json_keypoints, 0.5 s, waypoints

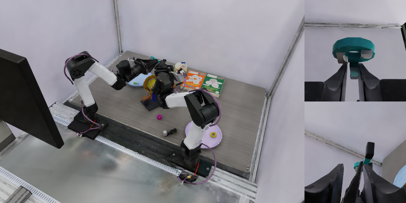R 295 -12 329, 97 12 21, 24 -35 -91, 25. L 352 65 290, 90 -37 21, -12 26 96, 10. Camera -623 -412 1006, 65 33 -69, 45 -89 0
{"right": {"points": [178.3, -26.7, 303.7, 289.2, -4.2, 349.7, 300.1, -20.0, 308.7]}, "left": {"points": [244.1, 110.0, 264.4, 350.7, 69.0, 304.3, 354.2, 61.3, 275.8]}}

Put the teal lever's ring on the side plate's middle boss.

{"right": {"points": [178.3, -13.6, 290.4, 293.6, 6.1, 325.2, 299.9, -6.2, 283.5]}, "left": {"points": [243.5, 109.9, 263.6, 350.6, 66.6, 297.7, 352.8, 61.5, 278.5]}}
